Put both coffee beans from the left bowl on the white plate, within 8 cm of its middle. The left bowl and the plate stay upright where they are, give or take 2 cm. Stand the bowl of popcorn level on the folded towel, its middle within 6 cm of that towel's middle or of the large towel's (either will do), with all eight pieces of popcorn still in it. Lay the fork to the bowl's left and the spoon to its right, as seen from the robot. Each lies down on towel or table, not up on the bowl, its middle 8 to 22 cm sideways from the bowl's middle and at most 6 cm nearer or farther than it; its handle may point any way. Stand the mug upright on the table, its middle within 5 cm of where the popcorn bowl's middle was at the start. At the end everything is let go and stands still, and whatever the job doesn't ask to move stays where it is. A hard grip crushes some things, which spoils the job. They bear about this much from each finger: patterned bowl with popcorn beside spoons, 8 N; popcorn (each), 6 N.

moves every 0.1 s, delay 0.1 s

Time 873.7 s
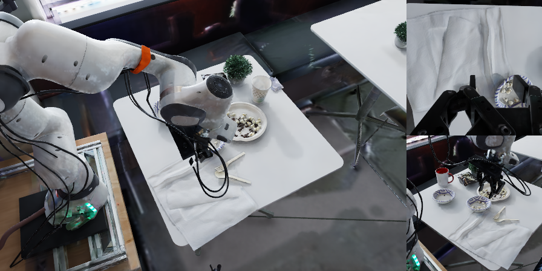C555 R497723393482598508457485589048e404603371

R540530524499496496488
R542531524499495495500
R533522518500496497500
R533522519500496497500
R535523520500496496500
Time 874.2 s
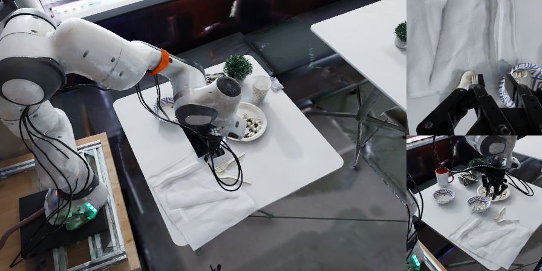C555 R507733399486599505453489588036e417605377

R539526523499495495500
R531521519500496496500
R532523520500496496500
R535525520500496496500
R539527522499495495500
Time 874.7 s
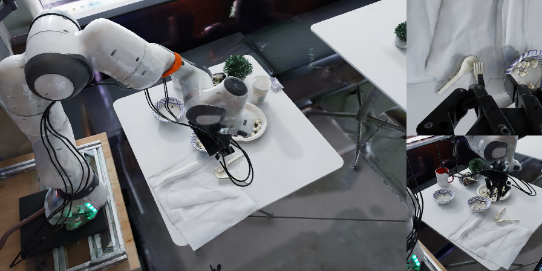C555 R517742405491600503449493586036e427609383

R531522519500496497500
R531526519500496496500
R532529518499496495500
R534534520499495494500
R527527516499496496500
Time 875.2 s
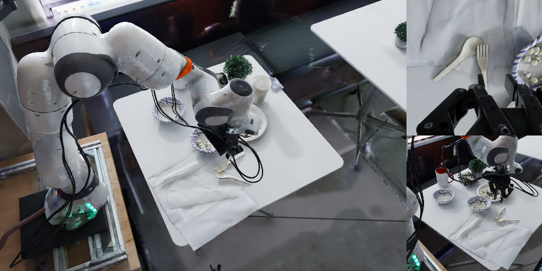C555 R525750410495600501446496584036e436613388

R523529513500496497500
R521528510500497498500
R520528509500497498500
R518526509500498498500
R516522509501498498500
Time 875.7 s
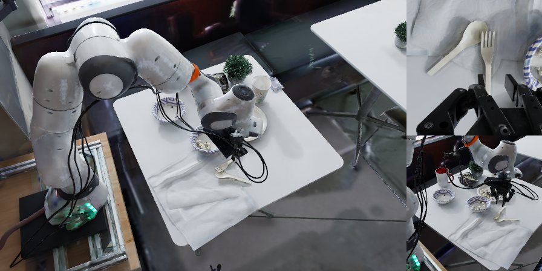C555 R530761414497600499443499582036e444620392

R514518508
R512514506
R510512505
R509510505
R508510505
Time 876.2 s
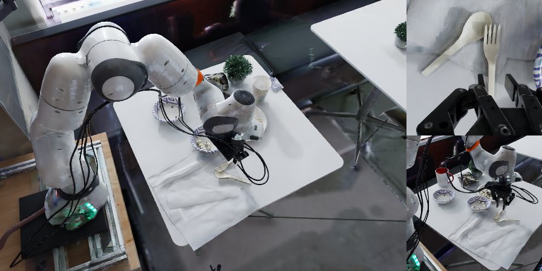C555 R532768415498600499443500582036e449624395

R508510505501499498500
R508509504
R508506504
R508503504
R508501504
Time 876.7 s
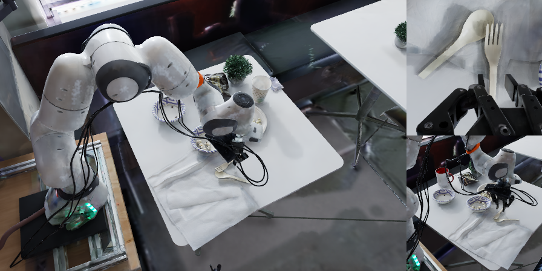C555 R532771415498600498442500582036e450625395

R508500504
R506500504
R504500503
R502501501
hold
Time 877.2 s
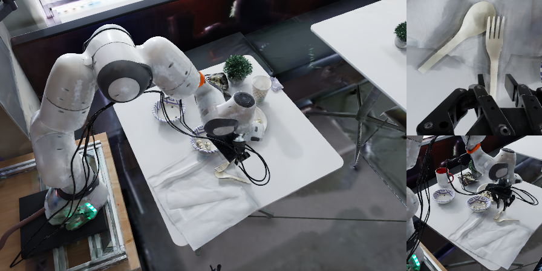C555 R534771416500600499442500581036e451626396

hold
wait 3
R500502500500499500500
R500505501
R500506502500498500500
R500508502
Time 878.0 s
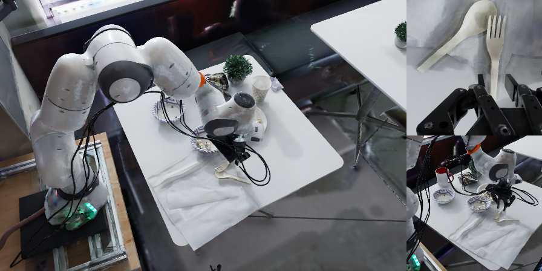C555 R534772416500600500441500581036e451627396

R501509503500498500500
R501508502
R501507502
R501506501
R501506501
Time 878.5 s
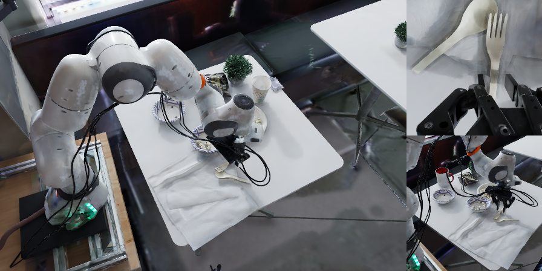C555 R534774417500600499440500580036e453628396

R501506500
R501506500
R501507500
R501507501
R501507501
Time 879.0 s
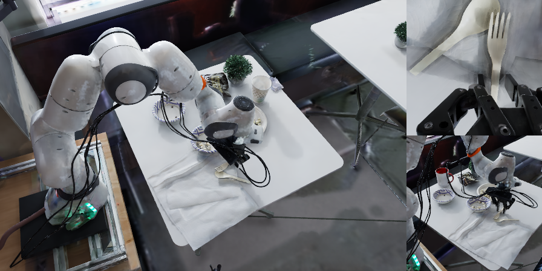C555 R534777416500600499440500580036e454629397

R501507501
R501506501
R500507501
R500500500
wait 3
R500499500
R500497500
R500497500500500500464
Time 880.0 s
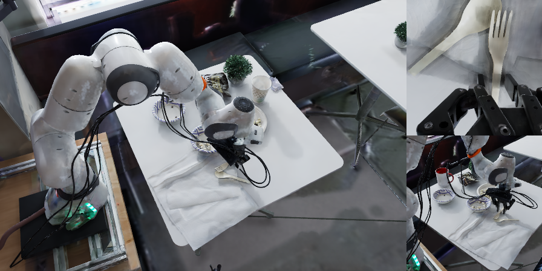C555 R534777417500600500440500580036e454630397

R499497500500500500464
R499498500500500500466
R498498500500500500476
R498498500500500500485
R498498500500500500490
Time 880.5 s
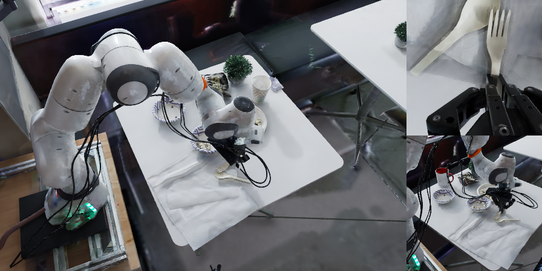C555 R535777417500600500440500580010e454630397

R498498500500500500490
R498498500500500500490
R498498499
R498498499
R498498499
R498498499
R498498499
R498498499
R498498499
R498498499
R498499499
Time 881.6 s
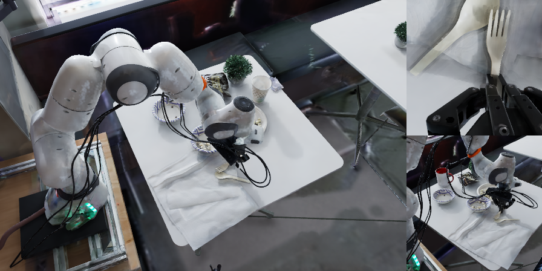C555 R535777417500600500440500580010e454630397

hold
hold
hold
hold
hold
R500489500
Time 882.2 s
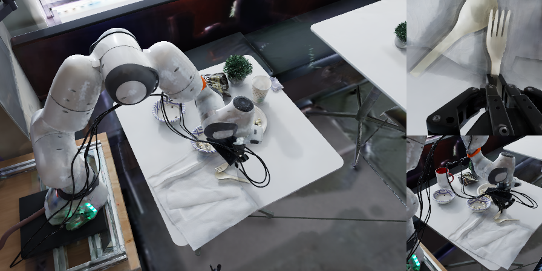C555 R534776417500600500440500580010e453628396

R499478500
R483467495500501500490
R466459490499503501490
R452467485499504502490
R444477483498505502490
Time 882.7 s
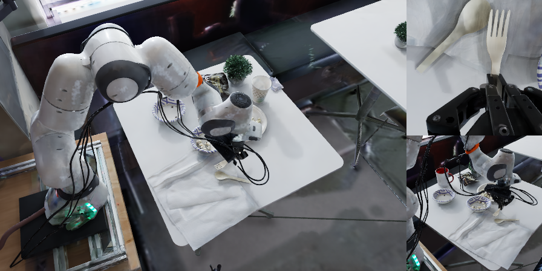C555 R530768416502600501441500580010e448623394

R442487482498506502490
R444494483498506501490
R447497484498507500490
R452498485498507499490
R460502488498505499490
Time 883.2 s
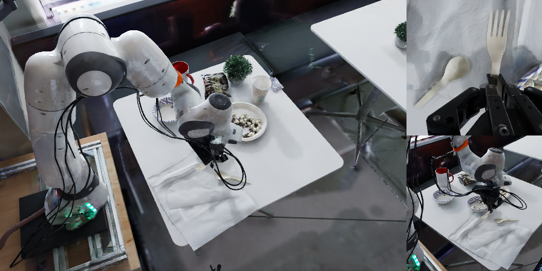C555 R510766410499600501446499584010e438615390

R469506490499504498490
R477508492499503498490
R486506495499503499490
R494508498
R500508501
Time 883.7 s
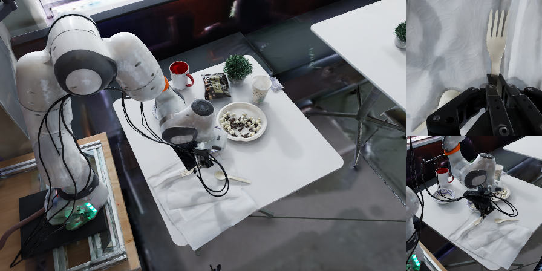C555 R500769406499600500447499585010e434612389

R503509503
R504510503
R505512504
R505514504
R505516504
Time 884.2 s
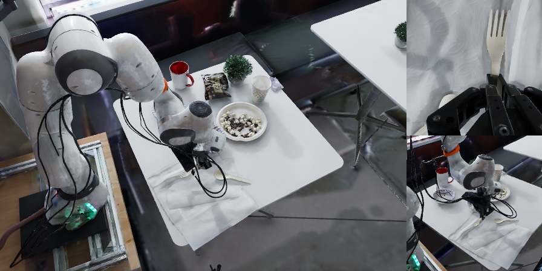C555 R499770406500600500448500585010e435613389

R506516504
R506514503
R507511503
R508508503
R508507503
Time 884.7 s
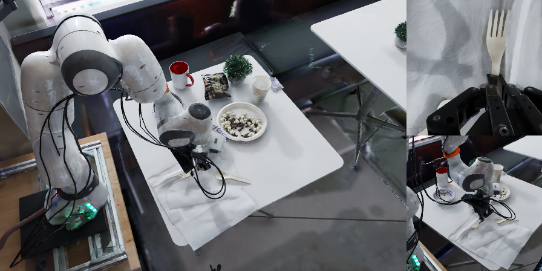C555 R498773406499600500448500585010e437614390

R508506503
R508506503
R506505503
R505504502
R502502501500500500516
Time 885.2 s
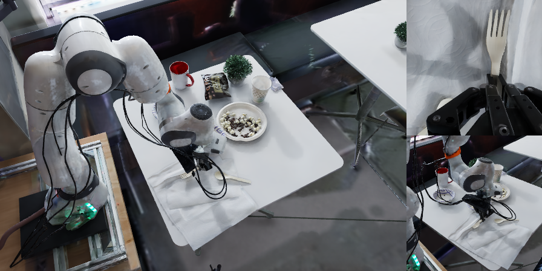C555 R500774407500600500449500586010e438615391

R501500500500500500516
R499499500500500500516
R499498500500500500508
R499498500
R499498500
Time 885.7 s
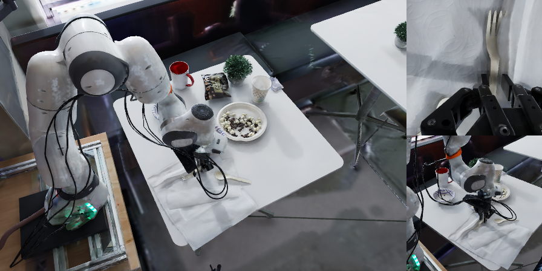C555 R501775407500600500449500586026e439616392

R499498500
R499498500
R499498500
R499498500
R499498500
R499498500
R499498500
R499498500
R499498500
R498498499
R498499499
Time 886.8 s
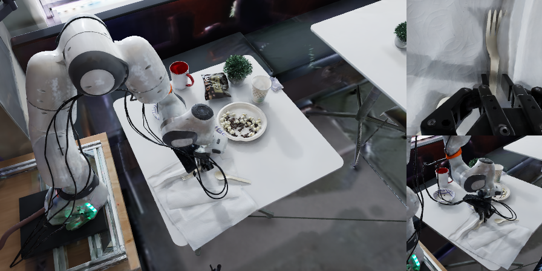C555 R501775407500600500449500586026e439616392

R498499499
R497500499
R497500499
R497500499
R498500499
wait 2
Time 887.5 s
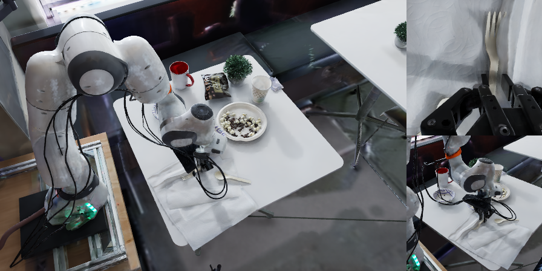C555 R501774407500600500449500586026e438615391

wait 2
R502488499500501500500
R503475499500502500500
R510466496500505500510
R515461493500507500510
R522467491500514500508
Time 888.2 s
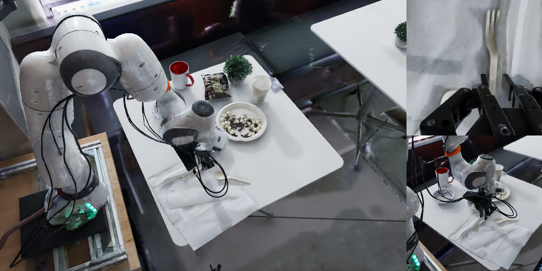C555 R503768406500600500452500588036e435613389

R527475491500519501500
R534485490500523501500
R539493489499525501500
R544499489499527501500
R548505488499527502500
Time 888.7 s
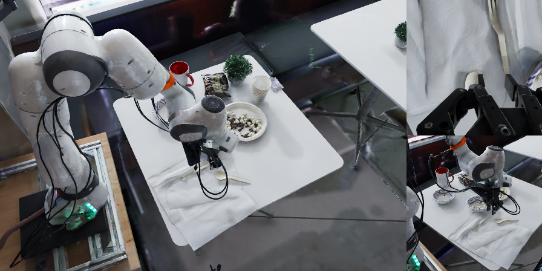C555 R513758401502600500478500598036e432611386

R548511489500527502500
R547515490500527502500
R543518491500526502500
R540519492500526502500
R535526493500519502500
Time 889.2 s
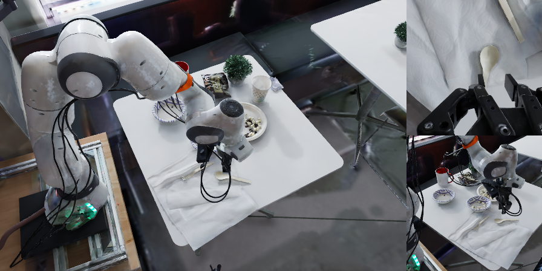C555 R526759397502600500512500599036e439615388

R531532495500513502500
R527535496500508502500
R521530498500505502500
R517528500500504502500
R513526502500503501500
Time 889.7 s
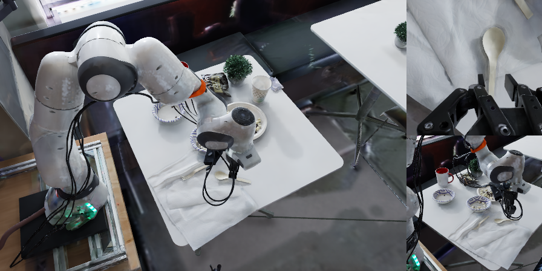C555 R532765394501600499523501597036e446620391

R511525504501503501500
R510524504501503500500
R510522504
R511521503
R512521503
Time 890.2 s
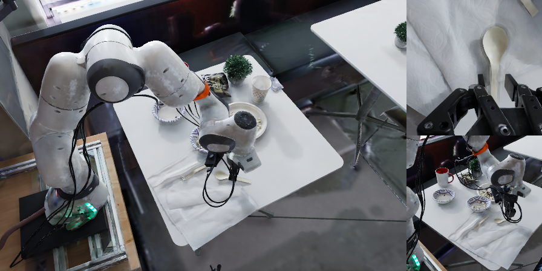C555 R532770394499600499525501597036e449623393

R512521502
R512519502
R512517502
R512514502
R512513503
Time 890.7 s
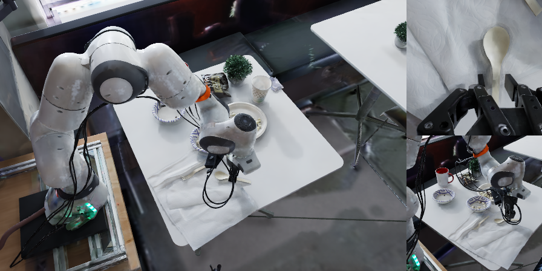C555 R532773394498600499526502597036e451625393

R511512503
R511512503
R509512502
R507509500
R504505500
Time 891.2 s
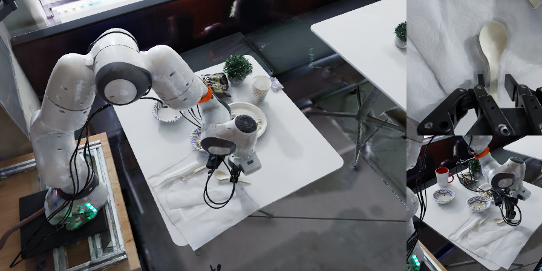C555 R534775395500600499527501596036e452627394

R502501500
R500498500
R499496500
R498497500
R498497500
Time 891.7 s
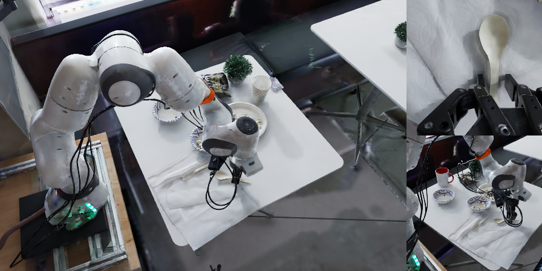C555 R535776395500600499526501596036e454628394

R498497500
R498497500
R498497500
R498497500
R498497500
R497498500
R497498500
R496499499
R496500499
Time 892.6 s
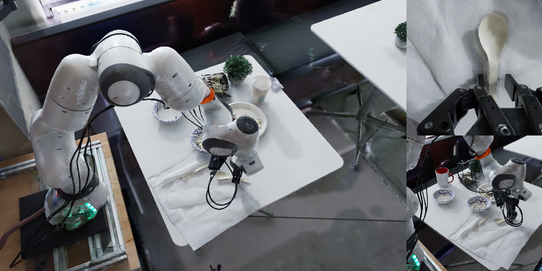C555 R536776395501600500526500597036e453628394

R496500499
R497500500
hold
hold
hold
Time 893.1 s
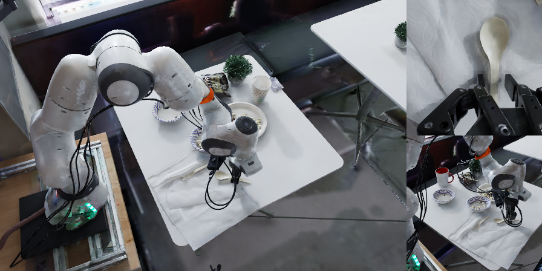C555 R534776395500600500526500596036e453628394

hold
R500500500500500500464
R500500500500500500464
R500500500500500500467
R500500500500500500476
R500500500500500500485
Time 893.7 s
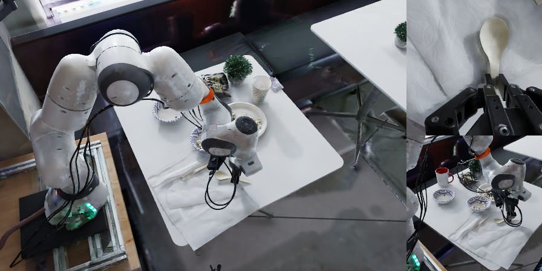C555 R534776395500600500526500596010e453627394

R500500500500500500490
R500500500500500500490
R500500500500500500490
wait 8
R500488498
R499476496
R495469488500496501490
R489467480499492501490
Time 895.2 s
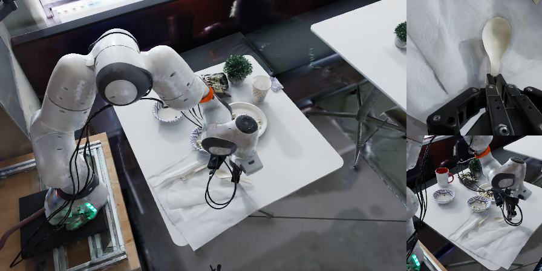C555 R535772395501600501526499597010e451625392

R483473469499484501490
R479481462499479501490
R476489456499475502490
R475494453499474501490
R482496466499481501490
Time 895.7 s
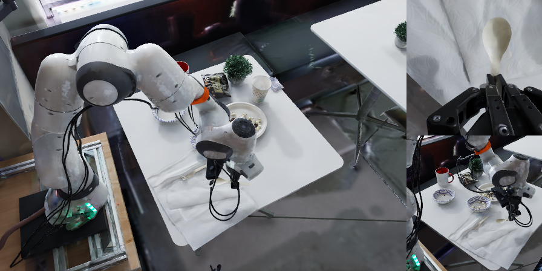C555 R530765384500600501505499600010e446619387

R483497467499481500490
R484498467499478499490
R488498474499482499490
R488499471499481498490
R489500469499478498490
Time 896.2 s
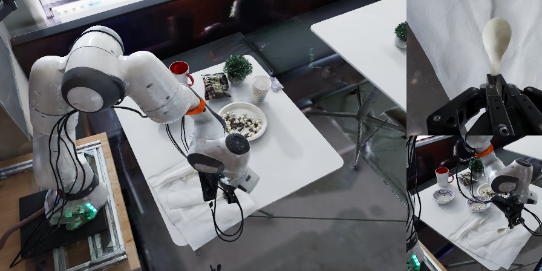C555 R522765370498600501478498598010e443616380

R489504468499479498490
R490507469499483498490
R494506476498489498490
R498510486498493498490
R502512494498496497490
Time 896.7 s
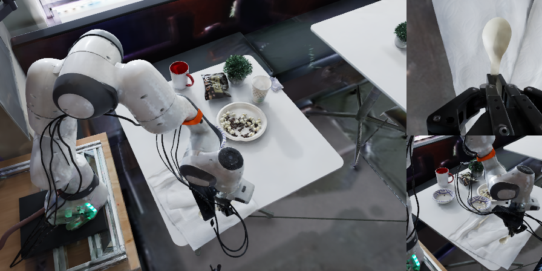C555 R517767360498600501460498592010e443616376

R505515497498498497490
R506516497
R506515495
R507516495
R508516495
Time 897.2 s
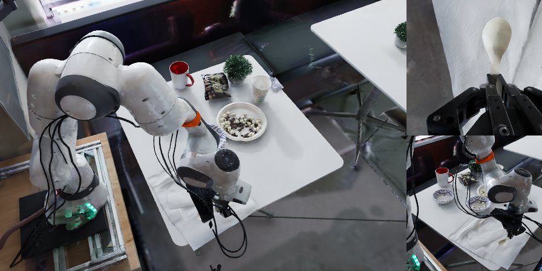C555 R516770361499600501459499591010e444617376

R508517495
R508517496
R509515496
R509512496
R510509496
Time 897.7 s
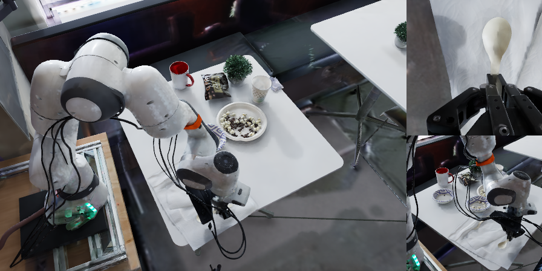C555 R516773361498600500458499591010e446618376

R511508496
R511507496
R511507496
R509507497
R508506498
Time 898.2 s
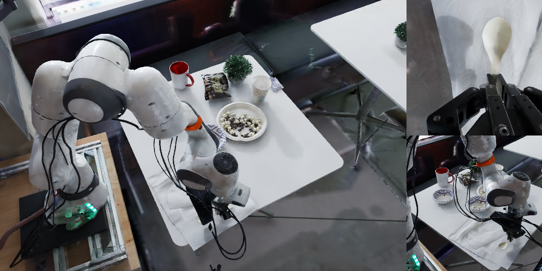C555 R517773360500600500459500591010e447619376

R505504499500500500516
R503501500500500500516
R501499500500500500516
R500498500500500500508
R499498500
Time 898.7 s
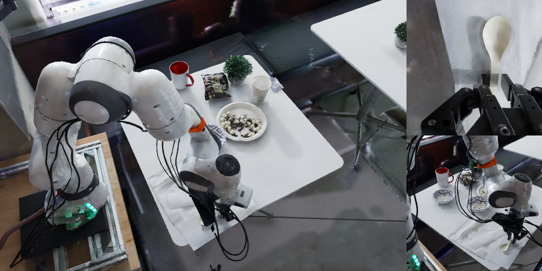C555 R519775360500600500459501591026e448620376

R498498500
R498498500
R498498500
R498498500
R498498500
R498498500
R498498500
R498498500
R498498500
R498498500
R498498500
R498498500
R498499500
R497499500
R497500500
R498500500
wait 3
R500489500501499501500
R500478501
R501464509503499502508
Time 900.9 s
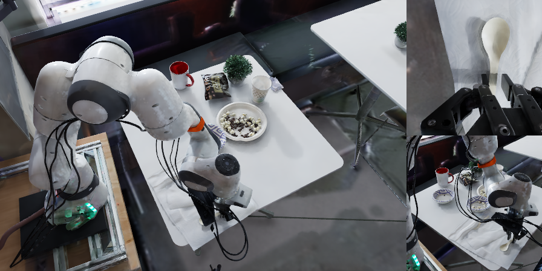C555 R518773360500600500459500591026e446618375

R501455517504499503508
R501459530510498505507
R501466538515498508500
R504480546518498509500
R507491550519498510500
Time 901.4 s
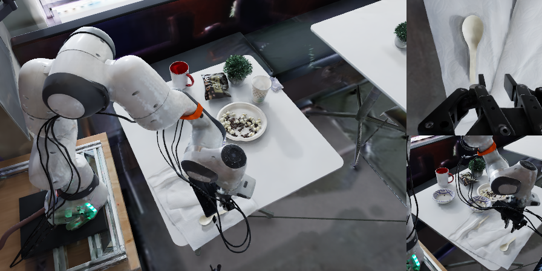C555 R517760368494599511458488590034e439613375

R509499542516498508500
R511504543516498508500
R512508544516498508500
R512510541515498508500
R513511543516498508500
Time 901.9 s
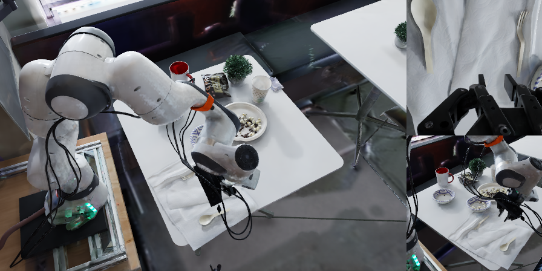C555 R516756386482593532458464583034e441615374

R514511546517498509500
R514511542515498508500
R514512544517498509500
R513512544518498510500
R513512536516499508500
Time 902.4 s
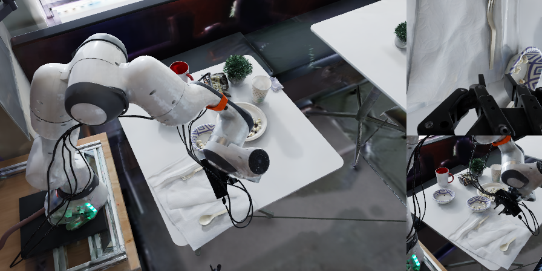C555 R516756401472583548460444573034e447619374

R513514532514499507500
R512515528512500506500
R510514527511500506500
R510513524509500505500
R509514520508500504500
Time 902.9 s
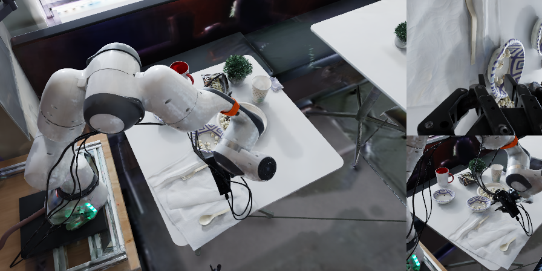C555 R517758411466574558464433565034e454625374

R508514517506500503500
R507514515506501502500
R507514514505501502500
R506514514505501502500
R507514513505501502500
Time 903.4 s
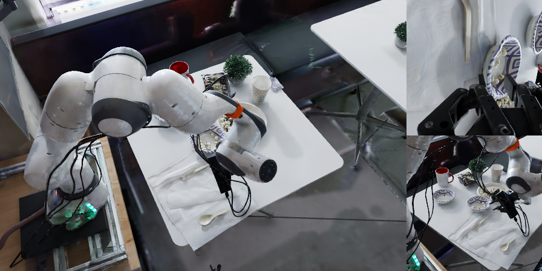C555 R517760415464571561465430562034e456627374

R507513512504501502500
R507511509504501502500
R508510507503501502500
R508508506503501502500
R508508506503501501500
